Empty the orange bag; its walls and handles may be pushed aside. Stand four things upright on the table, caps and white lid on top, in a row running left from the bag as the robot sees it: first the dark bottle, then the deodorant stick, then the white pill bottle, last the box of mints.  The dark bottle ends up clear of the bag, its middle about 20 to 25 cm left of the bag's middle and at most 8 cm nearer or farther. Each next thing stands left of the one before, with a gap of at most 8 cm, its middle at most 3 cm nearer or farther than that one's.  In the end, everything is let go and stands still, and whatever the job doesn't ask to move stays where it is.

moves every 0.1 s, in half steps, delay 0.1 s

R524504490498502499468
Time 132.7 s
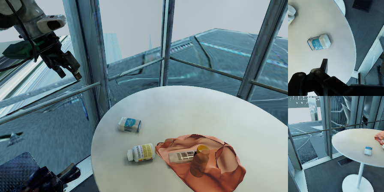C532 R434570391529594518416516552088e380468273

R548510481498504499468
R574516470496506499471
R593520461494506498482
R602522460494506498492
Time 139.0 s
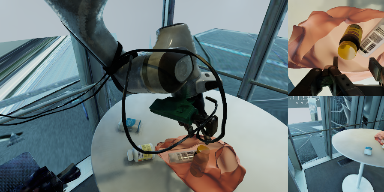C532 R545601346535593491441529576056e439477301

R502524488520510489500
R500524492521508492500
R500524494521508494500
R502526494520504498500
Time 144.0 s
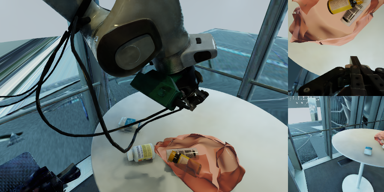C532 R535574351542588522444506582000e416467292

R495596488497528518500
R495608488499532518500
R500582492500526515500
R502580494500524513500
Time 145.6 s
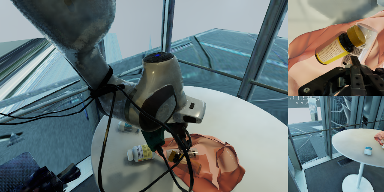C532 R532615353529595511468499595000e443479296

R503488545
R501486538
R499490537494504500500
R497494539493504502500
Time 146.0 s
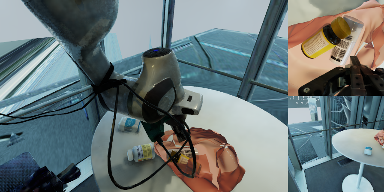C532 R533613360530595512467498594000e444480299

R496496541495504503500
R496500543495504503500
R490492514495506503500
R484482485495506503500
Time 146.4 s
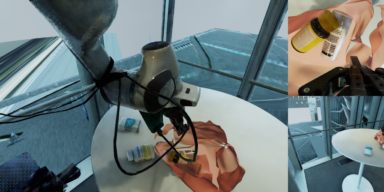C532 R533611366530595512466499594000e443480300

R474478461499520498540
R462474445500532494540
R452478446502544488540
R445482454503550484540
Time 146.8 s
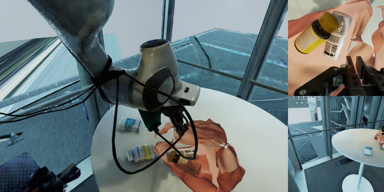C532 R532609362533594509477498597023e441478301

R443486468506554481535
R443490474510556482526
R449490476510556480516
R451490475510558480506
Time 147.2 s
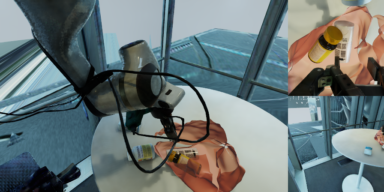C532 R526609359543590503502496600059e435475303

R454490472510558480500
R459488469508556480500
R469488472505542483500
R473486471503536484500
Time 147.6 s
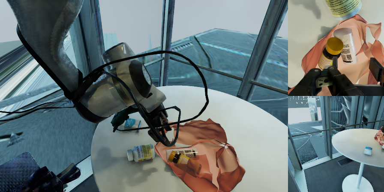C532 R520609358549587496526490596058e431474305

R477486472502534486500
R480486471500532485500
R479486473500530485500
R478488475500528485500
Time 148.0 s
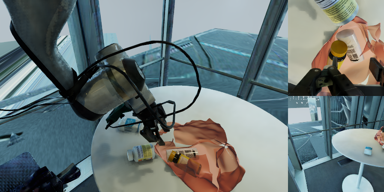C532 R518609357552585490540486591058e429473305

R480488475500524485500
R484486478500520487500
R487486479499514489500
R491484481498508491500
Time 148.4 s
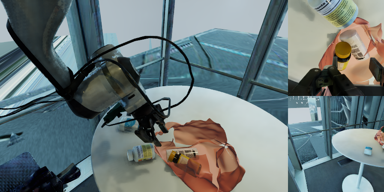C532 R516609356553584486548484587058e428473306

R493486481498506493500
R495486482498504493500
R494486484498504493500
R494488486500502494500
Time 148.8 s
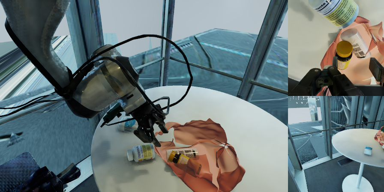C532 R516609355554583485549484586058e427473305

R494490492
R495494494
hold
hold
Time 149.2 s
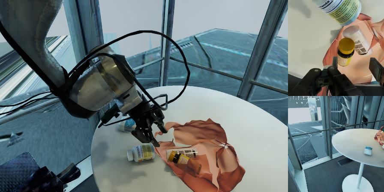C532 R515607353556582485549483585058e426472304

R504502501
R503504503
R503504503
R503504503
R503504503
R503504503
R503504503
R503504503
R514518502506500502500
R525534501510500503500
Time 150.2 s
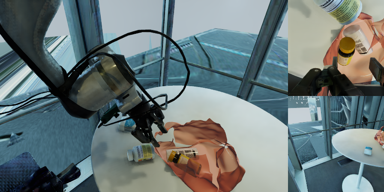C532 R515607353556581485549483585058e426472304

R535548502515498505500
R543560503519498506500
R544562501517498505500
R540562499515500507500
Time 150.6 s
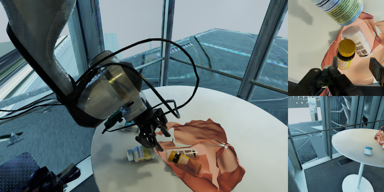C532 R519613352556583490548478585058e431474307

R533556502511500505500
R528552504507500504500
R524544505506500502500
R522540504506500502500
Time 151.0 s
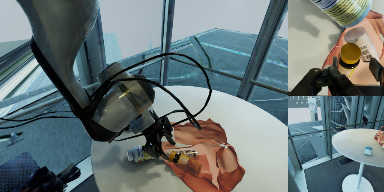C532 R523620350555583492549477584058e437478310

R517534505505500504500
R516528503505500504500
R513522504505500504500
R511518505507500504500
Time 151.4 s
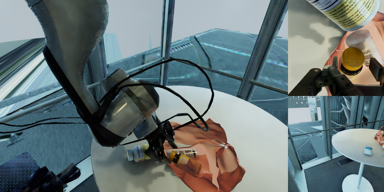C532 R525624350555583491549477584058e440481312

R507512506507500504500
R505510506505498504500
R503508505505498504460
R503506505505500504460
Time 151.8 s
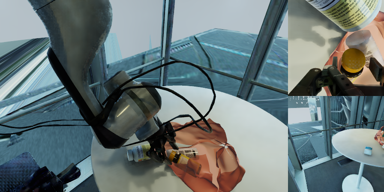C532 R526625350555583492549477584054e441482312

R501506504505500504460
R501506502506500502460
R501506502504500501461
R499506504502500501461
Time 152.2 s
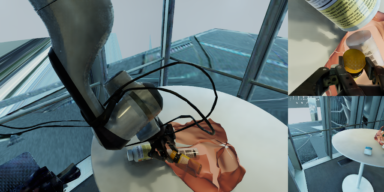C532 R526625350554584494549475584039e441482312

R499506504499500502461
R497504503
R497504503
R498504501
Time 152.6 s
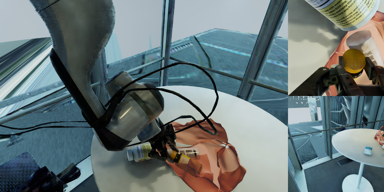C532 R526625350554584494549475584039e442482312

R498504501
R496484505
R496464507
R495428509491492503490
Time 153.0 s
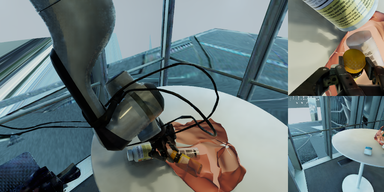C532 R526625351553584494549475583039e441482311

R493396508484486504490
R491360503473476506490
R484334491463470506490
R475324486456466508490
